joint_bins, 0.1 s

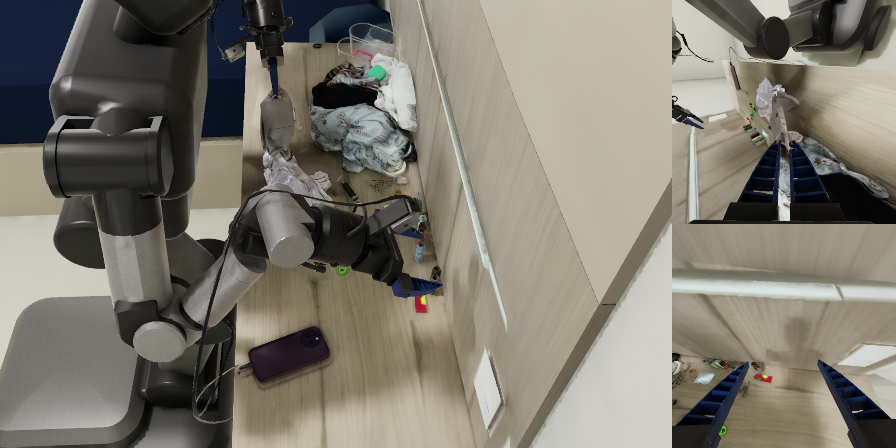R joints -6 -18 -3 -141 162 -80 97, 444 -216 261, 83 13 -54, 15 -99 -1, 102. L joints 18 80 -8 -72 -41 -80 130, 184 407 130, 9 -74 -67, -7 66 -75, 10. Camera 255 -863 1149, 4 64 -77, 100 -6 0

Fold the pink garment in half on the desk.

128 128 128 128 128 128 128 255 121 135 118 127 133 130 128 0
